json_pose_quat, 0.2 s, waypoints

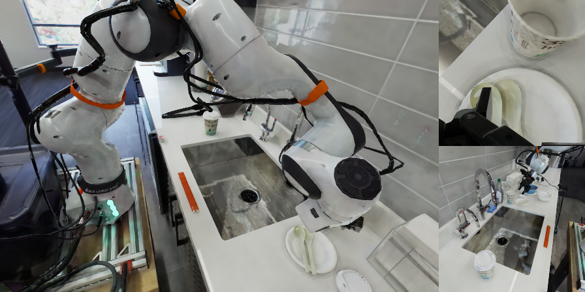R 586 -355 113, 44 28 -85, 64 -76 8, 88. Camera 126 -602 628, 33 76 -56, 93 -36 6
{"arm": {"position": [0.586, -0.355, 0.113], "rotation": [0.055, -0.900, -0.342, -0.263], "gripper": 0.088}}

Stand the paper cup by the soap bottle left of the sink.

{"arm": {"position": [0.610, -0.342, 0.144], "rotation": [0.115, -0.882, -0.276, -0.363]}}
